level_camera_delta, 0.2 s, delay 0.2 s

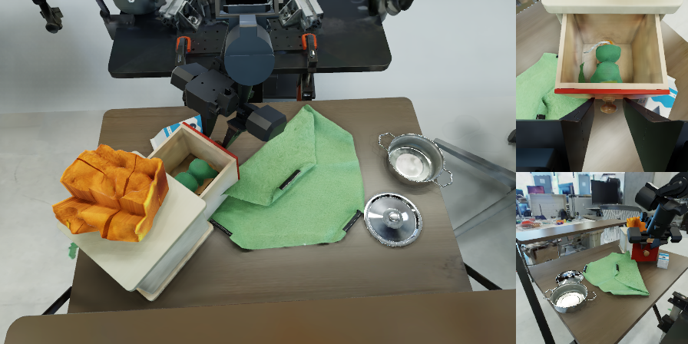R -66 480 305, -31 85 -42, -80 0 59, 33. Camera 563, 0 89 45, 100 0 0

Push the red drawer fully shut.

R485505479494500505502
